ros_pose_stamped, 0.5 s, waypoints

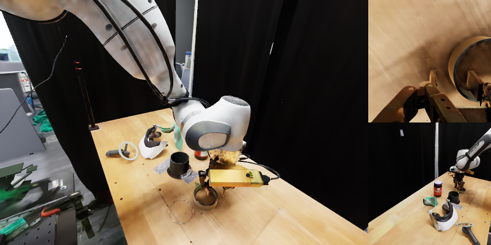R 621 -83 19, -1 0 -100, -87 50 1, 47. Camera 320 -324 480, 48 75 -46, 85 -52 4
pose: {position: {x: 0.6212, y: -0.0826, z: 0.0185}, orientation: {x: 0.501, y: -0.865, z: -0.002, w: 0.002}}
gripper: {position: 0.0467}

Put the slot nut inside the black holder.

pose: {position: {x: 0.5846, y: -0.0673, z: 0.0771}, orientation: {x: 0.487, y: -0.873, z: 0.004, w: 0.018}}
gripper: {position: 0.0464}
